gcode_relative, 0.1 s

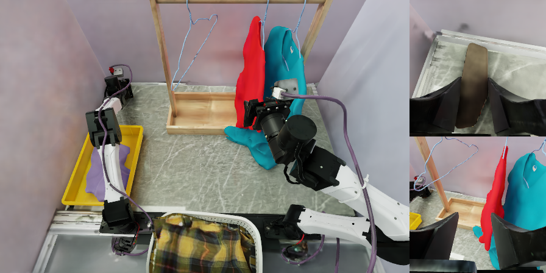R 245 -133 425, 97 23 7, 23 -97 0, 61. L 684 470 22, 89 17 -43, 19 -98 1, 44. Camera -185 -11 884, 56 4 -83, 3 -100 -2

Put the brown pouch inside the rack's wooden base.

T1 G91 G1 X0.0 Y0.0 Z0.0 A0.0 B0.0 C0.0 S61.6
T2 G91 G1 X-0.3 Y0.1 Z3.6 A-0.1 B-0.4 C-0.1 S0.0
